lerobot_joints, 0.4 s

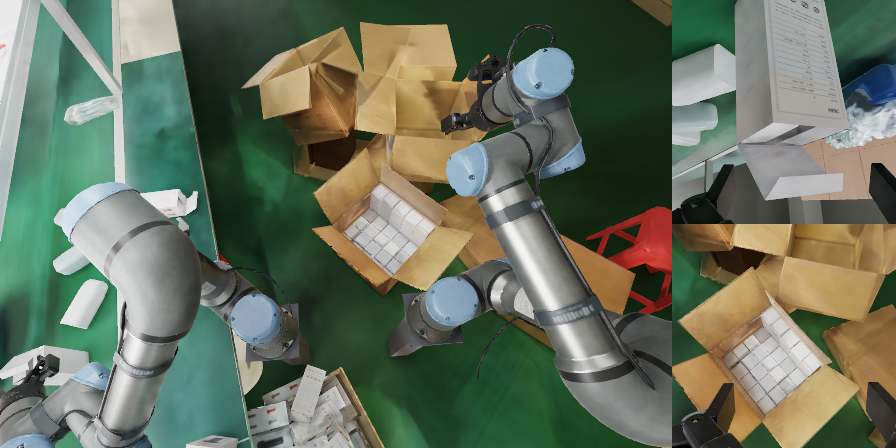R joints -72 -54 -111 -77 81 14, 372 -311 423, 48 -1 -88, 1 -100 2, 88. L joints 47 -94 -128 -39 33 -95, -79 811 198, 51 67 -54, -76 65 8, 88. Camera -179 44 1029, 46 -2 -89, -9 -100 -2
{"right_j1.pos": -71.8, "right_j2.pos": -53.6, "right_j3.pos": -111.3, "right_j4.pos": -77.5, "right_j5.pos": 81.3, "right_j6.pos": 14.2, "right_grip.pos": 100, "left_j1.pos": 46.8, "left_j2.pos": -94.0, "left_j3.pos": -128.3, "left_j4.pos": -39.3, "left_j5.pos": 33.4, "left_j6.pos": -95.4, "left_grip.pos": 100}

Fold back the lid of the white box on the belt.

{"right_j1.pos": -71.8, "right_j2.pos": -53.6, "right_j3.pos": -111.3, "right_j4.pos": -77.5, "right_j5.pos": 81.3, "right_j6.pos": 14.2, "right_grip.pos": 100, "left_j1.pos": 36.6, "left_j2.pos": -87.2, "left_j3.pos": -138.6, "left_j4.pos": -0.1, "left_j5.pos": 54.5, "left_j6.pos": -136.9, "left_grip.pos": 100}
